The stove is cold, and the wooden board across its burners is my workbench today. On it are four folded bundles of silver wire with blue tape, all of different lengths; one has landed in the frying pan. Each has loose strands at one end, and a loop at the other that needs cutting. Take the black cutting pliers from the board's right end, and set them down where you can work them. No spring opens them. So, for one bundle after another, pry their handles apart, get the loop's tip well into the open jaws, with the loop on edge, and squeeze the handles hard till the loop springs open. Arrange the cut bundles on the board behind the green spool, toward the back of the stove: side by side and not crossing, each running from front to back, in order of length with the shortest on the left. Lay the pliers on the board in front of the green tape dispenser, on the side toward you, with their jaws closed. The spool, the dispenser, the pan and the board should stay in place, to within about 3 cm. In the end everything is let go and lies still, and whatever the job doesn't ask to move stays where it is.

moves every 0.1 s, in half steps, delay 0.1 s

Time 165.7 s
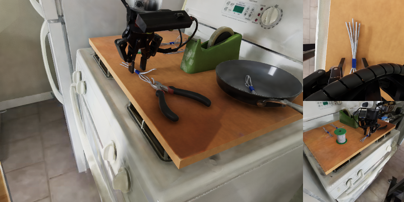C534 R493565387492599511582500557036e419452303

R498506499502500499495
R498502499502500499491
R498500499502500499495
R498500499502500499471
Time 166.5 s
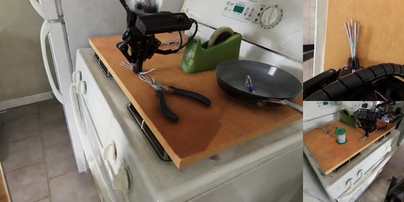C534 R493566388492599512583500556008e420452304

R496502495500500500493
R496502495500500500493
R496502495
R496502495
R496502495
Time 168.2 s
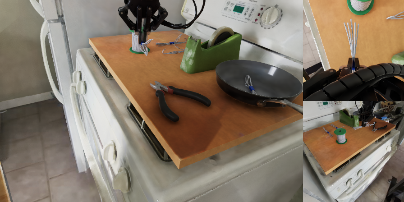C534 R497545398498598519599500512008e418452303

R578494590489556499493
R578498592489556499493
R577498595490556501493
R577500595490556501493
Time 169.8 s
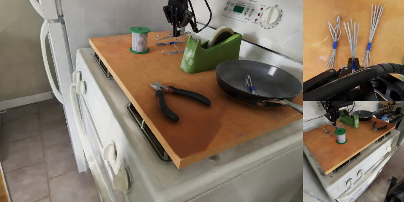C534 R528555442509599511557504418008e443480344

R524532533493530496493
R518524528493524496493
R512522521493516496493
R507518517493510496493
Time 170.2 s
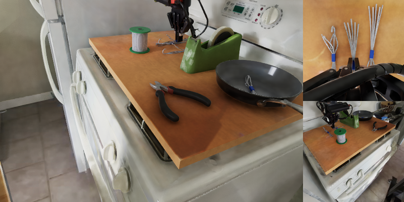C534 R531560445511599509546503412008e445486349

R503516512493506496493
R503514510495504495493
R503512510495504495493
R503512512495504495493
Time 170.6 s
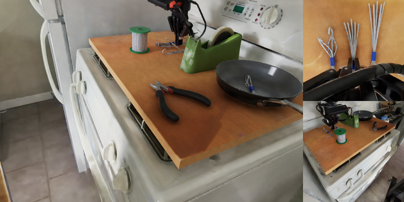C534 R531563446510599508544503410008e446488350

R503514512496504495493
R505510511496502495493
R505506511496502495493
R505502511496500495493
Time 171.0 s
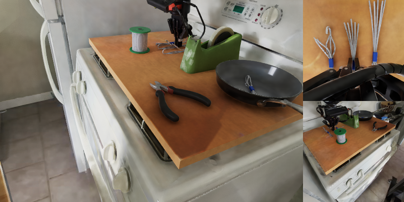C534 R531565445510599507544502410008e446489350

R505498511496500495493
R505498511496500495493
R505498511496500495493
R503498512
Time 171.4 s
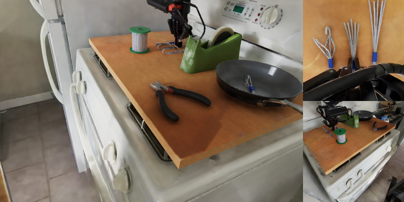C534 R531565446511599507544501410008e446489351

R503500510
R502500506
hold
R503498495
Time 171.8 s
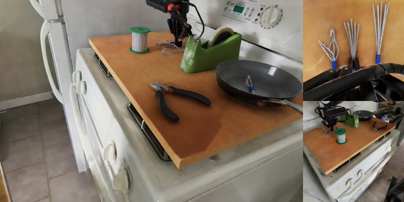C534 R531565448513599507544500410008e445491352

R500498494
R498498494
R499498496
R499500496
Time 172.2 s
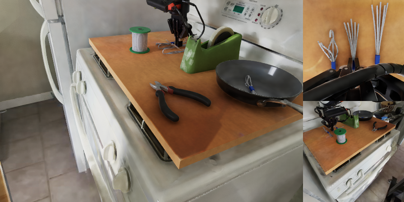C534 R531565447513599506544500410008e445491352

hold
hold
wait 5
R498500499500500500516
R498500499500500500516
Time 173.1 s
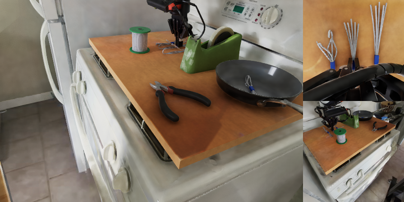C534 R532565447513599506543500410008e446491352

R498500499500500500515
R498500499500500500505
hold
hold
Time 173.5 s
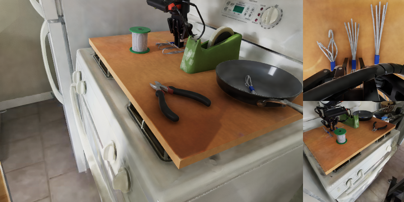C534 R531565447512599505543499410024e446491352

hold
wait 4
R500478500
R501460502
R503422495501488502500
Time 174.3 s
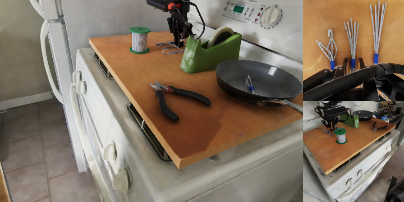C534 R531564447513599506543500410024e445490352

R505390488499478502500
R518370468497468505500
R529364450497462505500
R538392437497462505507
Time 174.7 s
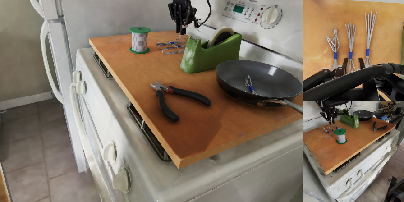C534 R532547443510599506552500415024e447487348

R543422432499464502507
R540448430497466503505
R527474455497474503500
R523486450497474503500
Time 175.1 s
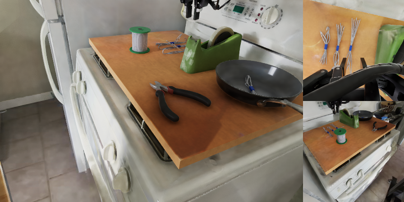C534 R539535431509599507563500422030e449484343

R526490445497472503500
R532490429497470503500
R523492442497476503500
R523494435497476505500
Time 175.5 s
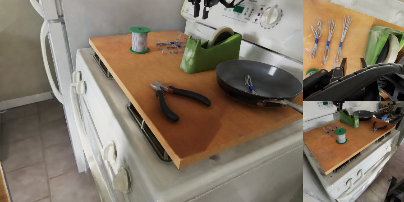C534 R544533423508600506570499429030e451481339

R524498431497474505500
R529500421497470505500
R522502440499476502500
R524502437499476502505
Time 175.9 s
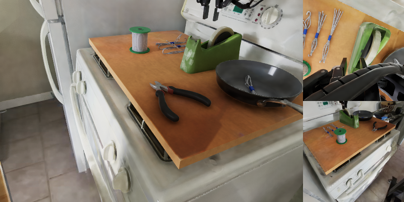C534 R549533412506600506577499436030e452479335

R525502435499474502505
R532502424499470502500
R527502442499476502500
R528504438499476502500
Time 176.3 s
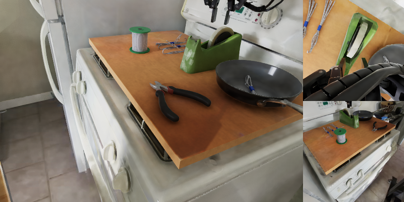C534 R554533402504600505583499444035e453476331

R529504435499474502500
R535506426499470502500
R527504442499476502500
R528510438499476502500
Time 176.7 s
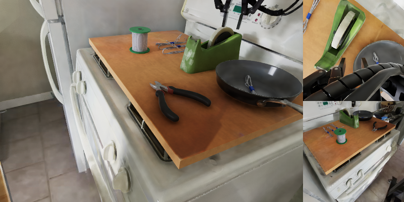C534 R559533392503600504588499453035e454475328

R528516436499474502500
R533522426499472502500
R526516445499478502500
R528528446498476501500
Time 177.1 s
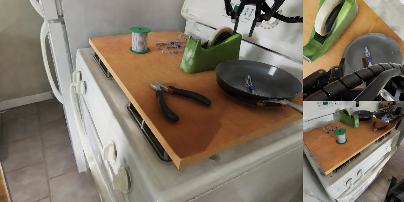C534 R563536381501600503592500461035e456475324

R529538448498474501500
R535552442500470500500
R532542458501478498500
R531554464501476498500
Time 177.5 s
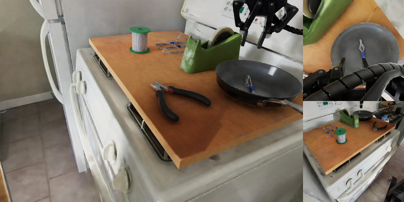C534 R566541373499600501596501470035e457475322

R527564471501476498500
R524572476499474498500
R524564481499478498500
R523558487501480496500
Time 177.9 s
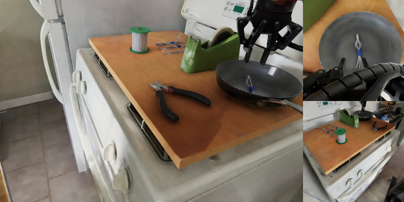C534 R567550368498600500598502479035e458475321

R524552495501482496500
R522548498501482496500
R521544500501484496500
R523538500501486498500
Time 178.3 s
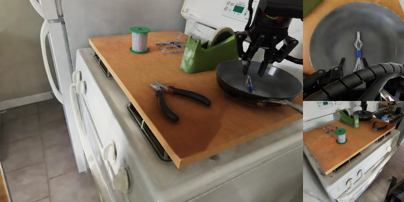C534 R567556367498600499599501486035e458475321

R523534500501488498500
R525526501501490498500
R525524501503492495500
R526526503503494495500
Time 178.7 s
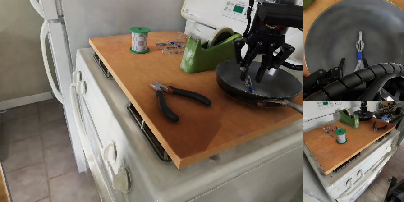C534 R567559367498600499599502489035e459476321

R525528501503494495500
R523526502503494495500
R523520502501494498500
R523514502501494498500
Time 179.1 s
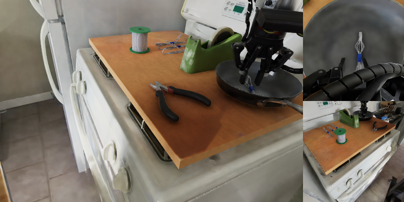C534 R567562367498600499599502489035e459476321

R524510504501496498500
R525510501503496495500
R525510501503496495500
R523508502
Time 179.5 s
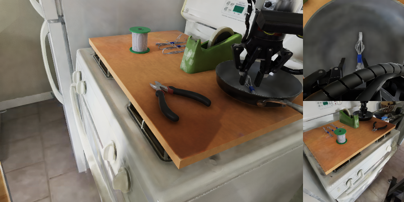C534 R568562367499600499599501490035e459476321

R518506503
R512502505
R508498506
R504498505
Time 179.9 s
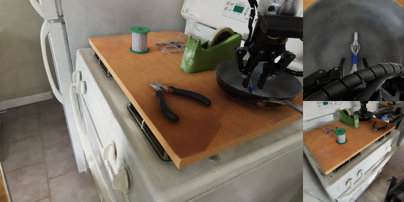C534 R570564366500600500600500491035e460477321

R501498504
hold
hold
hold
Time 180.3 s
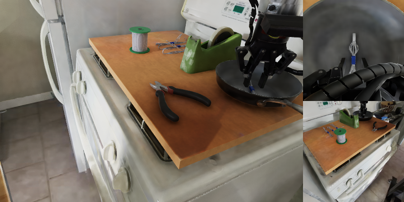C534 R570563367501600500600499491035e460477321

hold
hold
hold
hold
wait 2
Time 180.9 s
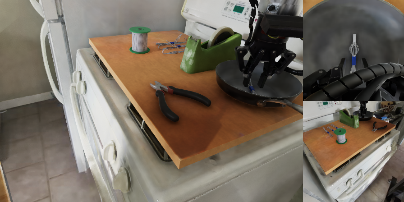C534 R570563367500600501600500491035e460478321

R498508499
R498518499
R498520499
R499518498
R499512498
R499506498
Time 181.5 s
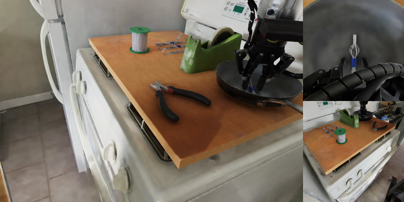C534 R570566367500600500600500491035e461478322

R499502498500500500491
R498500499500500500491
R498500499500500500468
R498500499500500500475
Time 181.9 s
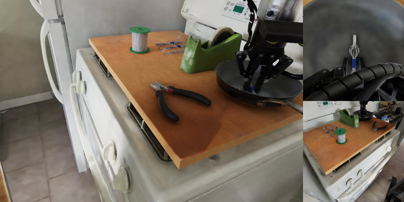C534 R570566367500600500600500491023e461478322

R498500499500500500477
R498500499500500500488
R498500499500500500493
R498500499500500500493
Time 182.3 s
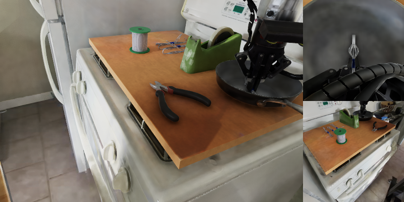C534 R570566367500600500600500491008e461478321

R498500499500500500493
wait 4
R498484499500504500493
R498468499500508500493
R494448500500524500493
R487432499500538500493
R471424500499552502493
R458424499499558502493
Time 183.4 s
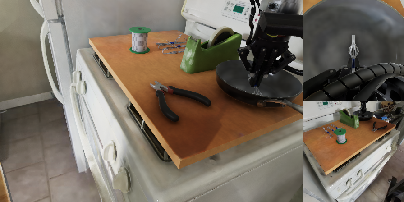C534 R571561367501600501598499481008e459477321

R441434498497560503493
R428446496497562505493
R415460495497562505493
R410470492497562505493
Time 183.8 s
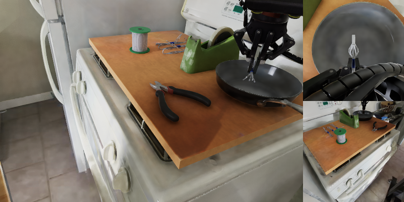C534 R564552367502600501588499452008e453471320

R406480491497562505493
R409486493497564503493
R411490494498564501493
R413492496498562499493
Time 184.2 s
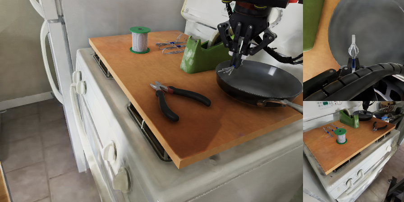C534 R552550368499600501570502428008e445464317

R414492497495562497493
R416492497495562497493
R418492498495562497493
R420492498495560497493
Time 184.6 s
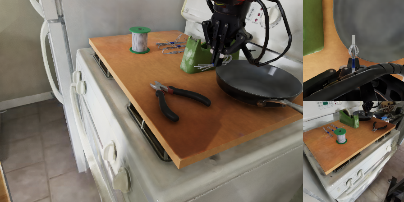C534 R540550369498600503545503411008e437459313

R422490497493560496493
R423490499493560496493
R424490503493560496493
R425492507493560496493
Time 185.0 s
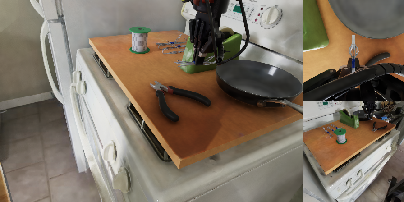C534 R529550371498600502518503402008e431456309

R427492508495560495493
R428492510495560495493
R429494514495560495493
R430494516492560494493
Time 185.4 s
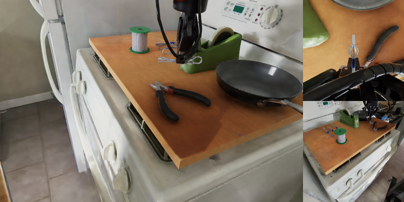C534 R518551373497600503489503401008e425454306

R430498518492560494493
R433500519492560494493
R435504519494560493493
R437506520494560493493
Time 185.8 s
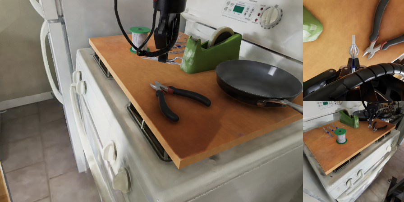C534 R508552377497600502461501408008e421452303

R439512519494560493493
R441516521495560495493
R462510513494544493493
R472514510494540493493
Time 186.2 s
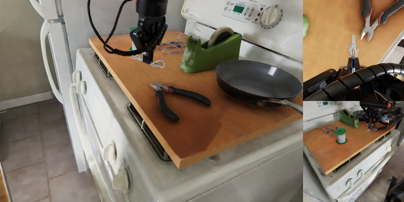C534 R498556381497600502437500422008e418452301

R479518508494538493493
R481520507495538495493
R487512506495528495493
R495510504495522495493
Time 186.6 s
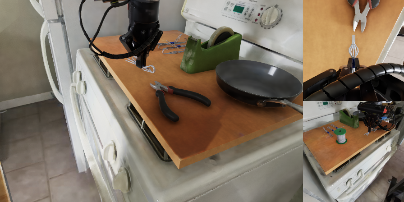C534 R495560382498600502425500434008e417452301

R499510504495518495493
R501512504495516495493
R502514506495516495493
R504514507495512495493
